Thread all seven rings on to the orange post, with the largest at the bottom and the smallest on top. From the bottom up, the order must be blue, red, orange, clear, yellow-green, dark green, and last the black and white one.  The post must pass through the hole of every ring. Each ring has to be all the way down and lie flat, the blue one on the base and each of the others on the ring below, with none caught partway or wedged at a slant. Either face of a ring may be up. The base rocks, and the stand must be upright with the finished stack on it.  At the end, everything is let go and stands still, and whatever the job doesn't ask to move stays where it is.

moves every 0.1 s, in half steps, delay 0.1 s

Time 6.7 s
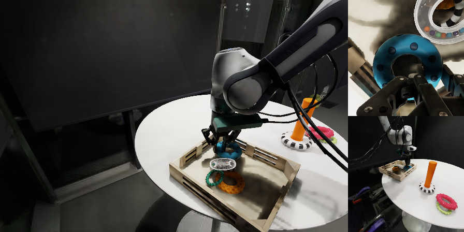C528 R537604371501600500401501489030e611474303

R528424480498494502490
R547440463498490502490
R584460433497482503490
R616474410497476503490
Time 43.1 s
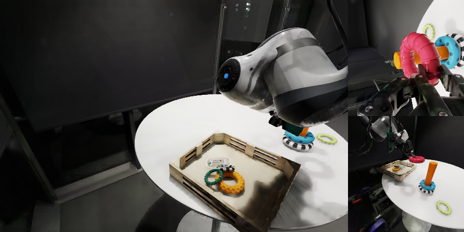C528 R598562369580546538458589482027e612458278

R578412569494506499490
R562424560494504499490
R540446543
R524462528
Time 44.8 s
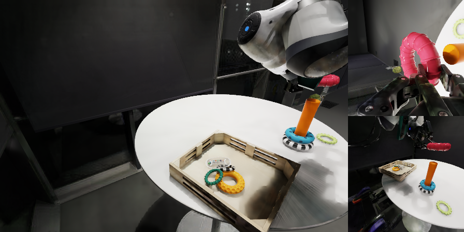C528 R613545384582547533457588481027e622453280

R502504498
R502504498
R502504498
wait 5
R500514502503502503490
R500528502505502505490
R501552504508502509490
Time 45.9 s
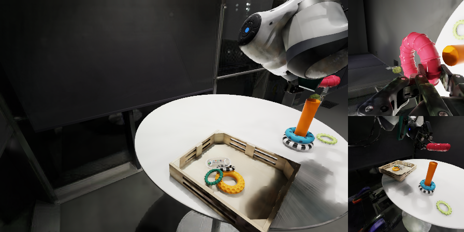C528 R613546384582547533457588481027e622453280

R497574507509500512490
R498576509506500511490
R498568511506500509490
R499554513504502507490
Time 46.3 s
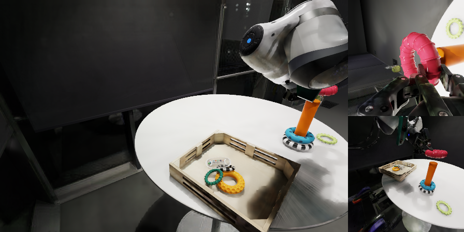C528 R613553383581548534454588484027e621454281

R497546513504502507490
R497542513503500505490
R496540511501500506490
R496542509501500506490
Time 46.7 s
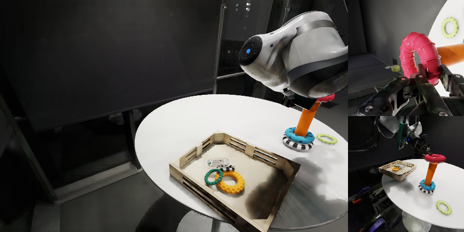C528 R614558383581548534454588485027e619456282

R496542509501500506490
R496552509501502506490
R496562509501502506490
R492588510501502506490
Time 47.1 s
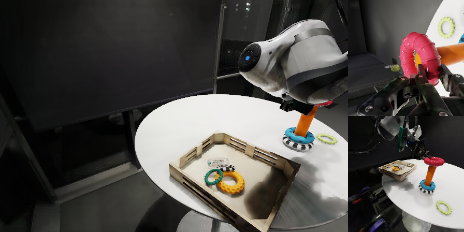C528 R614563383580548535454588485027e617457283

R490610510501502506490
R488624509
R488632509
R486618509499504506490
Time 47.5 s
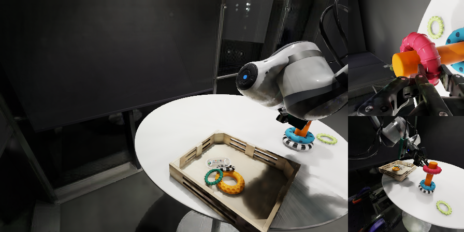C528 R613575384580548536454588485027e612462287

R484600514499504506490
R484576512499504506490
R486558509499504506490
R486542509500504508490
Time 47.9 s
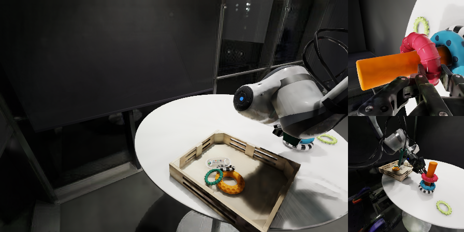C528 R613587384580547536455588485027e606468290

R487530507500506508490
R487524507500506508514
R487522507500506508509
R489522506500506508509
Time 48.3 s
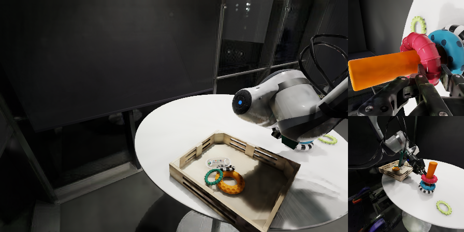C528 R613589384580547536455588485027e605470291

R491524504500504508509
R493520506499504506500
R495516505
R497508503
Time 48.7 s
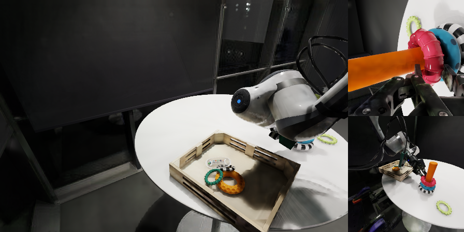C528 R612591384580549535452587486036e605470292

R496504501
hold
hold
hold
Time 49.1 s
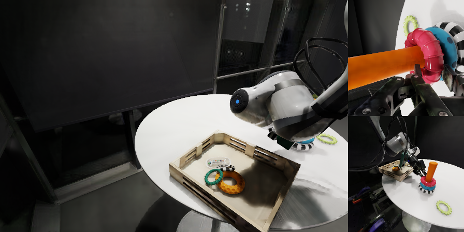C528 R612592385579550534452586486036e605471293

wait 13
R491490494
R479482488
R461472482
R449462474
R449462470489496498500
